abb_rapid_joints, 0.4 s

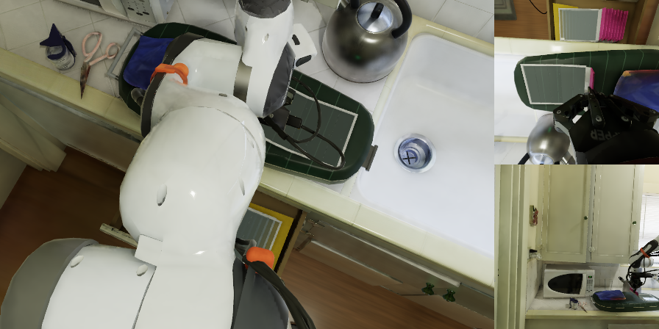R joints -2 11 -4 -125 0 136 8, 552 -64 134, -1 -2 -100, 25 97 -2, 4. Camera 171 -82 997, 28 3 -96, 12 -99 0
MoveAbsJ [-2.3,10.5,-4.1,-124.9,-0.1,136.1,7.9], vmax, fine, tool0;
g_MoveTo 3.5;

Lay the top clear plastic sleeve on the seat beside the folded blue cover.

MoveAbsJ [-0.8,14.8,-3.0,-122.9,1.2,138.7,11.0], vmax, fine, tool0;
g_MoveTo 0.0;
